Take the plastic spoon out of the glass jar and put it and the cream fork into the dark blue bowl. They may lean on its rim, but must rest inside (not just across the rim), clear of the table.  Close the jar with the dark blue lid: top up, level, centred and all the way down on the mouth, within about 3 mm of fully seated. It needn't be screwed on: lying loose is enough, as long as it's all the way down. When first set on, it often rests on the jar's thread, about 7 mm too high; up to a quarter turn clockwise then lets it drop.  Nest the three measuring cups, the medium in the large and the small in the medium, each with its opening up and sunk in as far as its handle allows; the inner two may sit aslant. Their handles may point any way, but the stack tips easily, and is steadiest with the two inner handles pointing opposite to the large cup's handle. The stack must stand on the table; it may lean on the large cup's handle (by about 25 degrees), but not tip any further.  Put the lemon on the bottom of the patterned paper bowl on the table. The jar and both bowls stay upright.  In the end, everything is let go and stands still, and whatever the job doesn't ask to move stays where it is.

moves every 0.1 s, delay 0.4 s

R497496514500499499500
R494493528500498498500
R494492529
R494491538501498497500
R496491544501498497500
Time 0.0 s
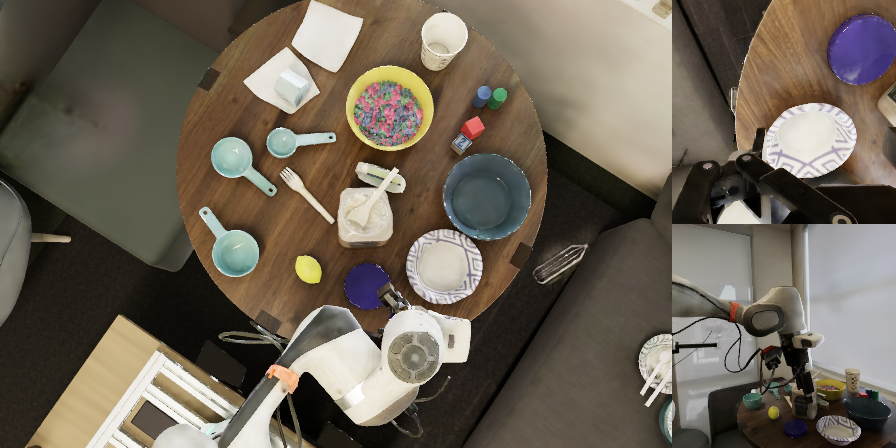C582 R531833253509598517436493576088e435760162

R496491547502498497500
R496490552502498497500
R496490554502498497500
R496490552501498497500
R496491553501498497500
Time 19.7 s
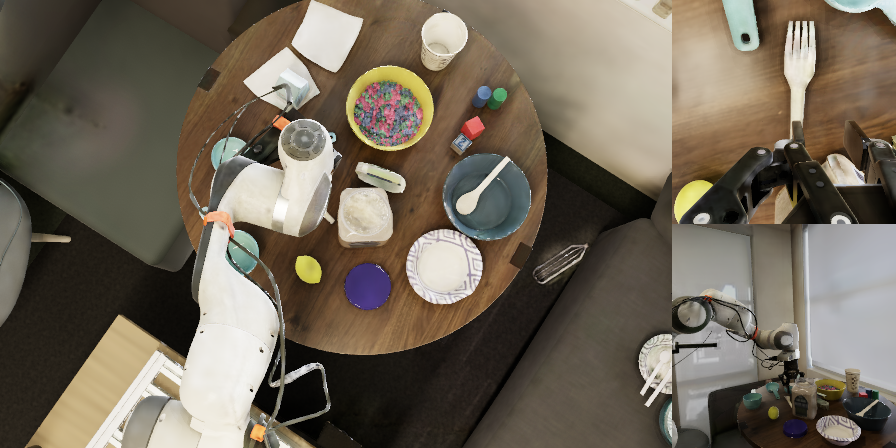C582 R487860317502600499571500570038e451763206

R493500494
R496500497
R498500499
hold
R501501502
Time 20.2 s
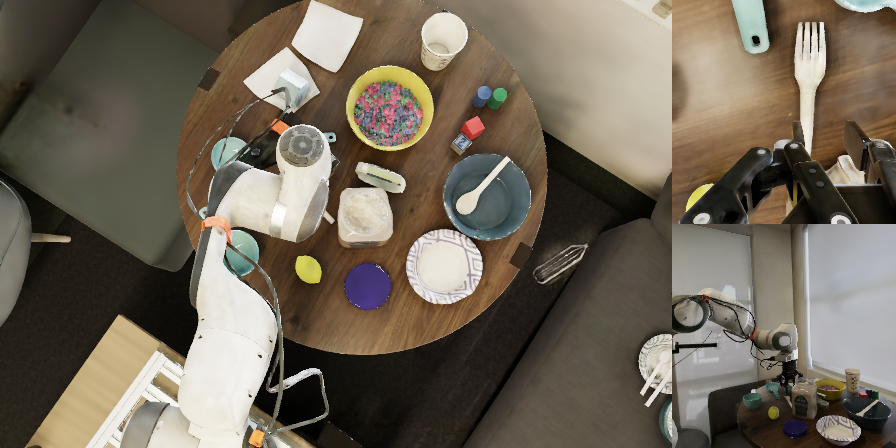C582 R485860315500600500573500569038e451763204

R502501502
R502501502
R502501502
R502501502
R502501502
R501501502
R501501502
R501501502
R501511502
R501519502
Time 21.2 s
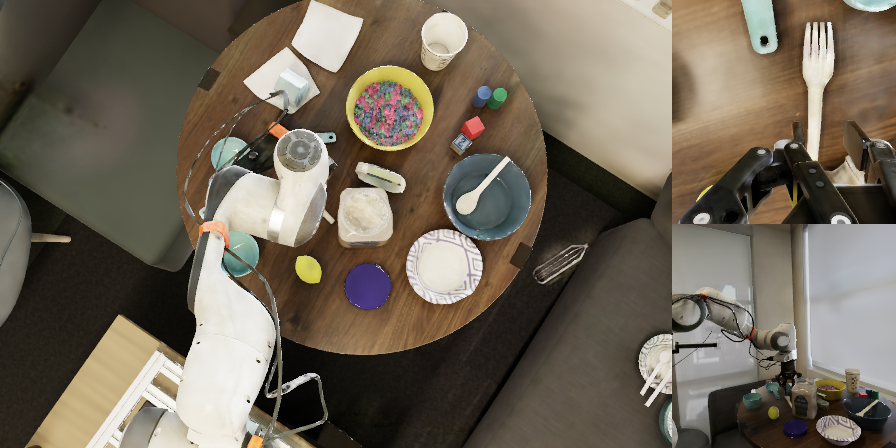C582 R484860314500600500573500568038e451762202

R500519502
R499521500
R499519499
R499517498
R499514497
R498512497
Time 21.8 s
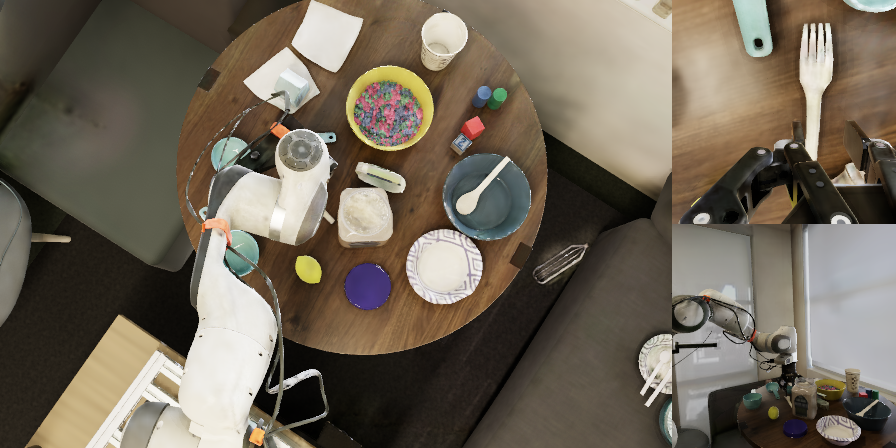C582 R484864315500600500573500568038e451763204

R498511497
R498510497
R498510497
R499508497
R499505497
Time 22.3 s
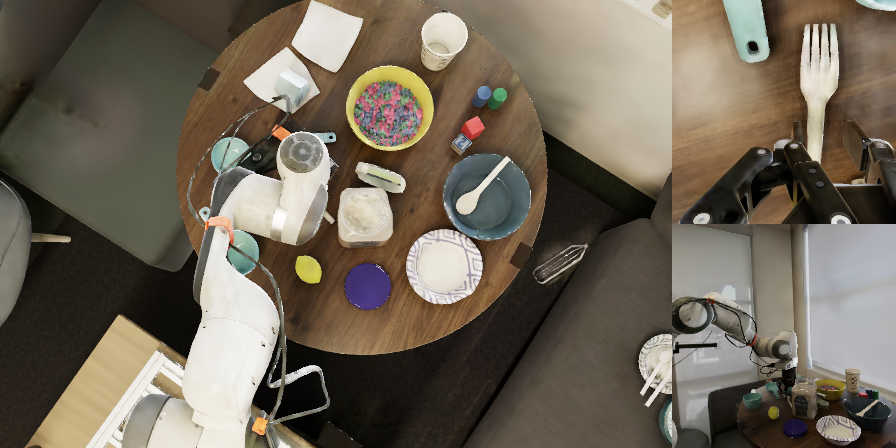C582 R484870315500600500573500568038e451764207

R499503497
R498501498
R498501498
R498501498
R499500498
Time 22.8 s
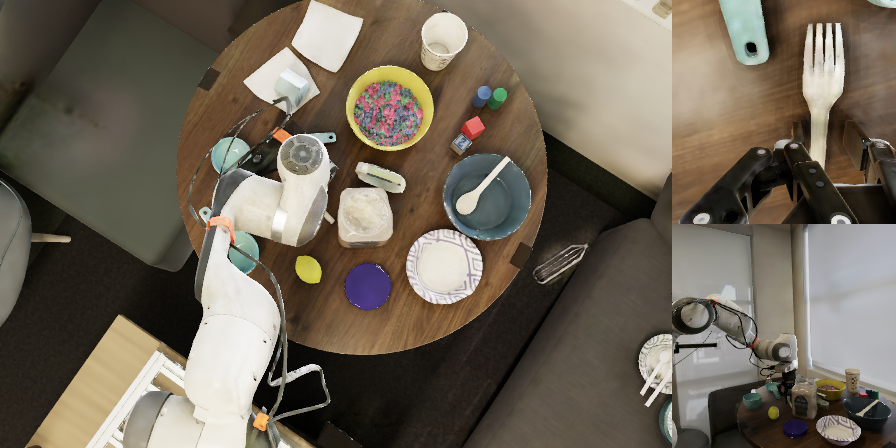C582 R484873315500600500573500568038e452764208

R499499498500499500462
R499499498500499500462
R499499498500499500466
R500500498500499500477
R500500498500499500483
R500500498500499500483
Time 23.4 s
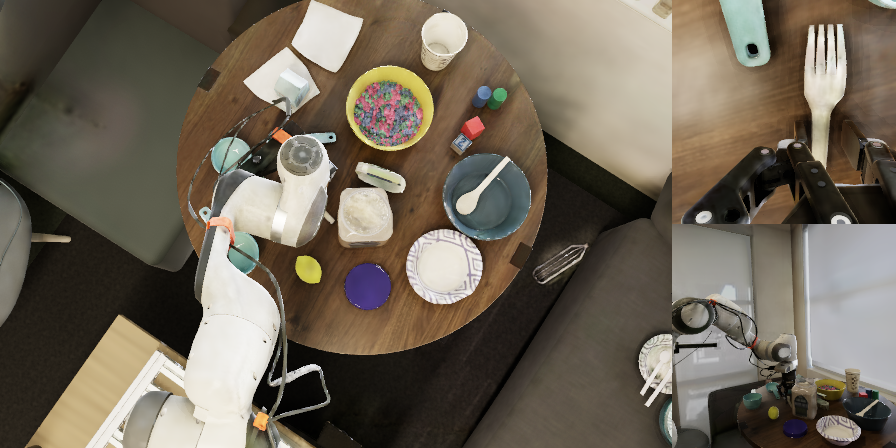C582 R484873315500600500573500568028e452764208

R500500498500499500483
R500500498
hold
hold
hold
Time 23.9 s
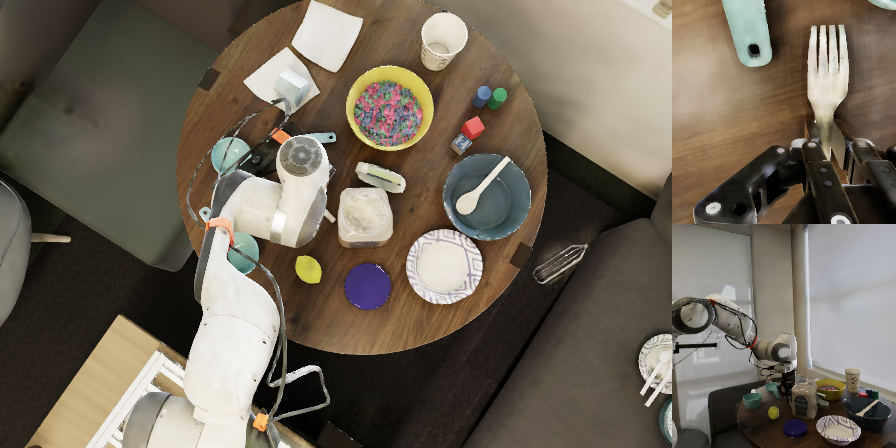C582 R484873315500600500573500568017e451764207

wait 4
R497485502499497499490
R494470504498493498490
R486454513497485497490
R479441522495479495490
R491438531495475493490
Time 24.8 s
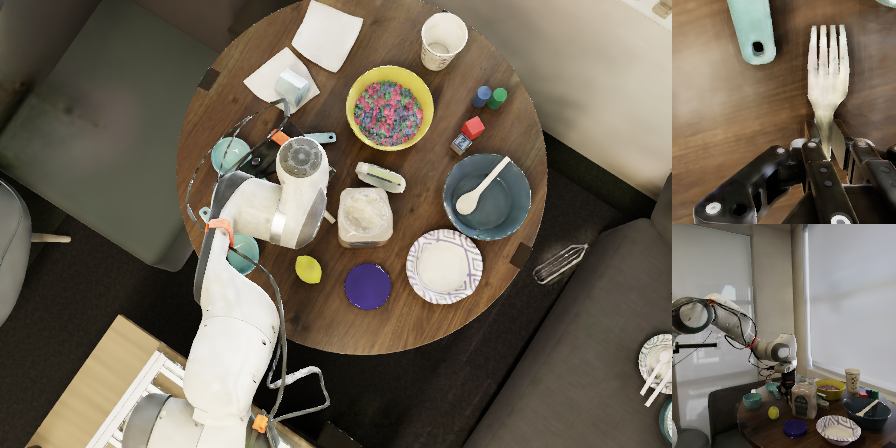C582 R483873314500600500572500569017e451764207

R507440537494474491490
R528454533494476491490
R544468529494478491490
R549481525494481492490
R554488519494482492490
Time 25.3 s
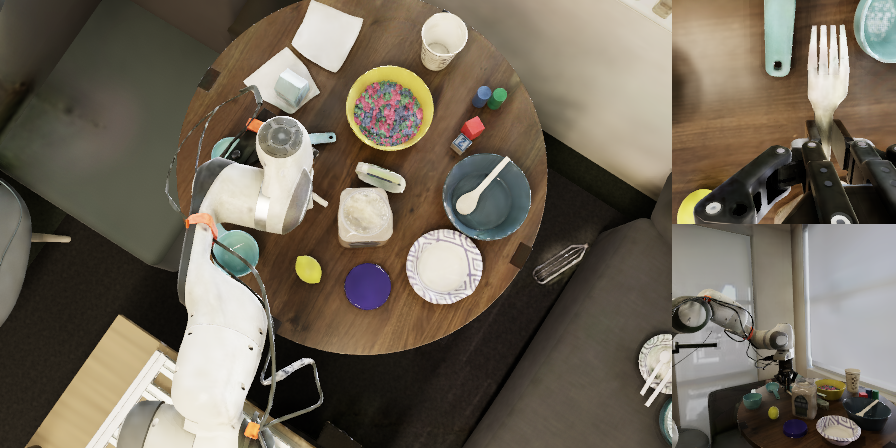C582 R478858319502600499556499583017e450763206

R555489516495482492490
R553489513495482492490
R553489509496482492490
R554489507496482492490
R552490506497482492490
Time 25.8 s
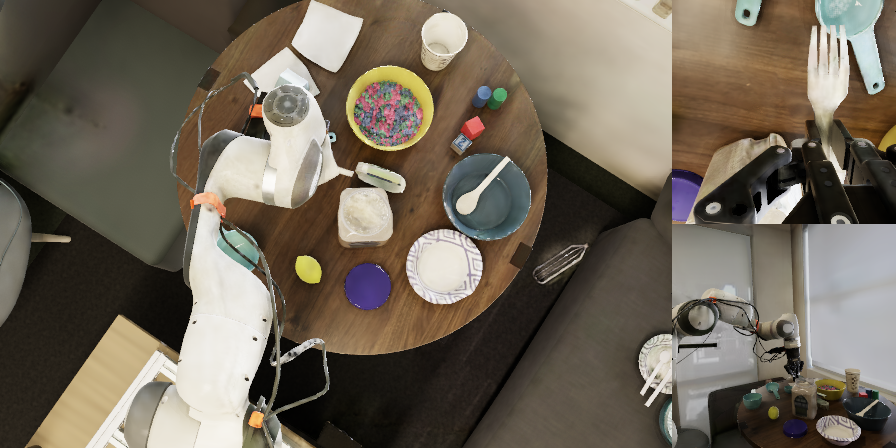C582 R490847326511599499532498595017e452766212

R554491506498482491490
R555493506498482491490
R554494506499482491490
R555495504499482491490
R556495503500482491490
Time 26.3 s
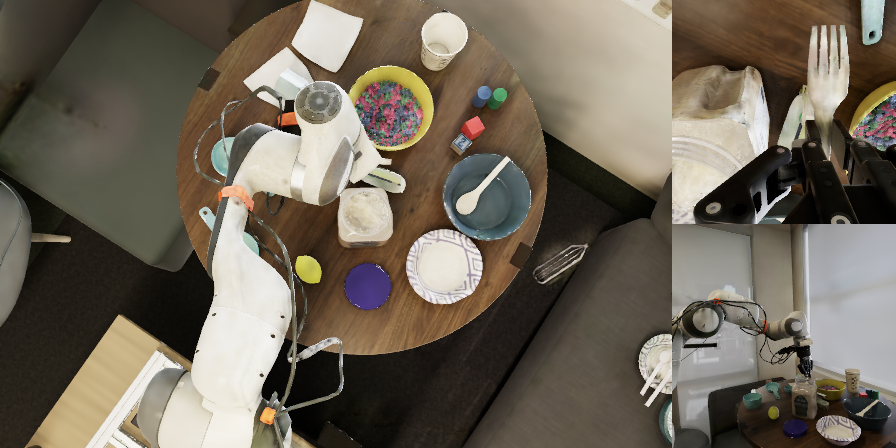C582 R507844327517599499509499600017e455768214

R554496502500482492490
R553497499500482492490
R553499497500481492490
R550500496500482492490
R550501494500482492490
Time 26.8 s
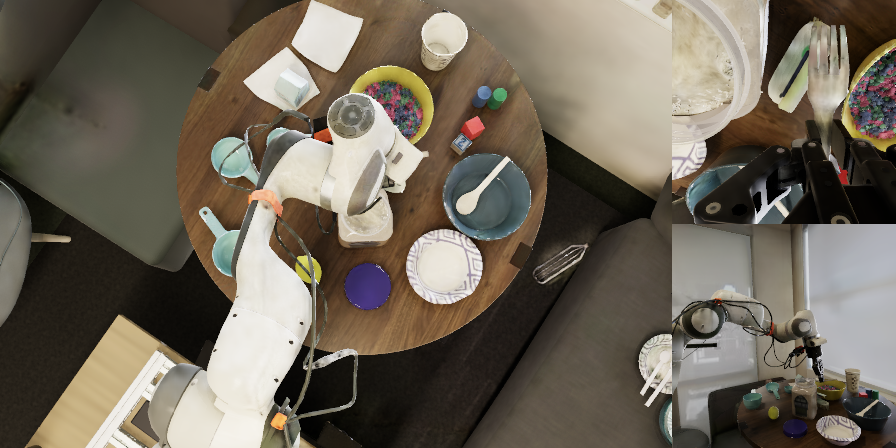C582 R525843326523597505486498599017e459768214

R550501493501481492490
R547502493501482493490
R547503491502482494490
R545503491502481495490
R544504491503482495490
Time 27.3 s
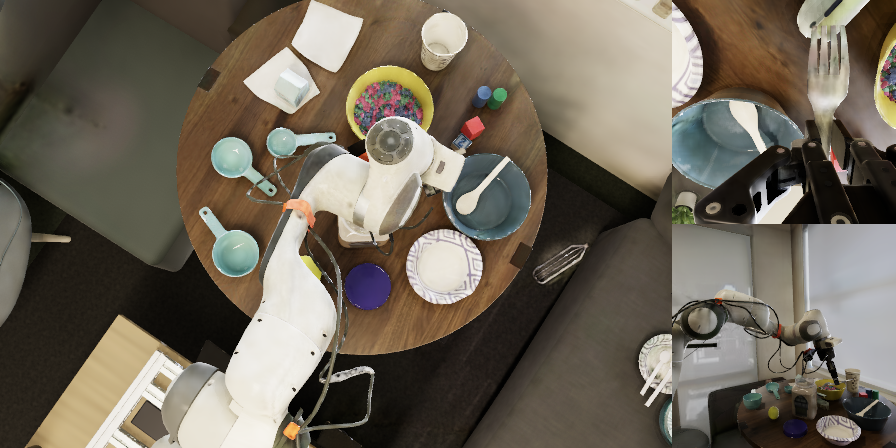C582 R544842323529595512464499593017e463769213

R544505490503482495490
R543506489503481495490
R541507489503481496490
R536517491503483496490
R531524495503485497490
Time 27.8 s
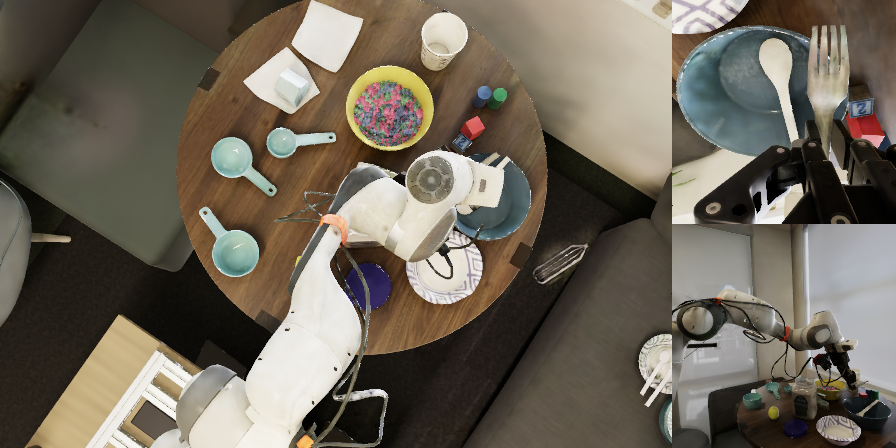C582 R561843318532592522443500582017e467769210

R524527500503488497490
R516529506502492498490
R509526510502495499490
R505522513501497499490
R503518513
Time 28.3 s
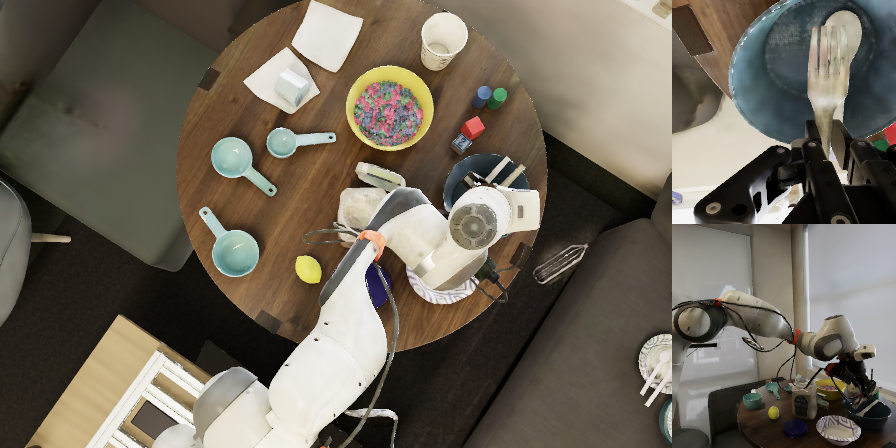C582 R576848310530590531428500569017e472770209

R503514512
R503512511
R503511510
R504510510
R504510510
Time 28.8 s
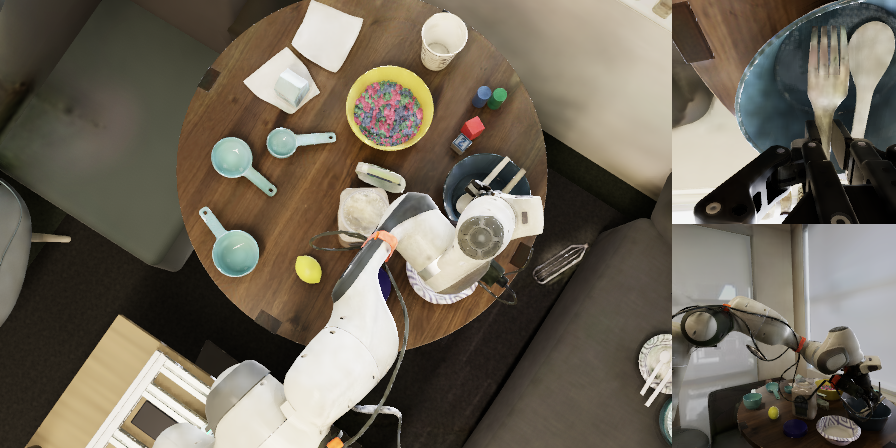C582 R578858311529590533425500566017e475772211

R503509510
R503507509
R503504509
R502502508
R502500508
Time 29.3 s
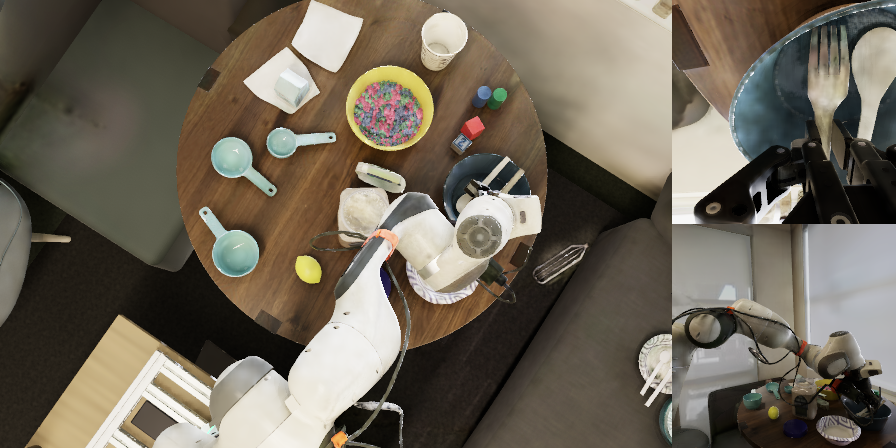C582 R579861311530590533425501566017e477773212

R502500508501499500514
R502500508501499500512
R502500507501499500512
R503500506
R504500505
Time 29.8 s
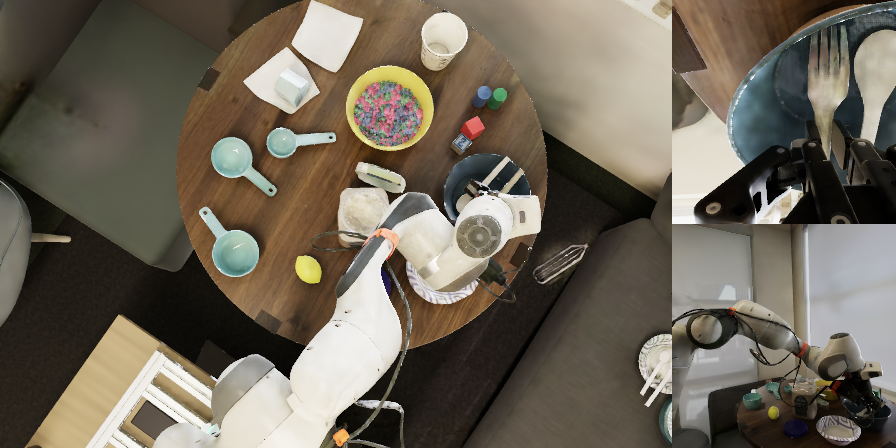C582 R579863312530590533424501566017e477774213

R503499504
R502499502
hold
hold
hold
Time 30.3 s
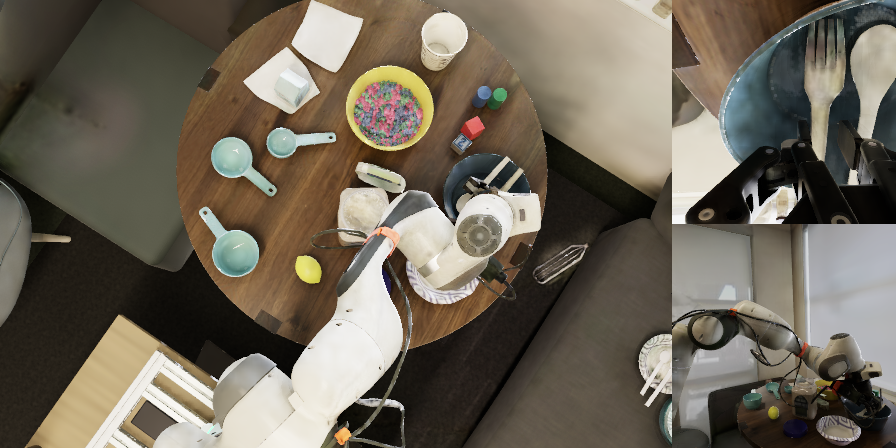C582 R579863313529589534424500565029e478775213

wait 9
R495487495
R491473490499498501500
R481469480498494502500
R472469471497489503500
R467475466496487503500
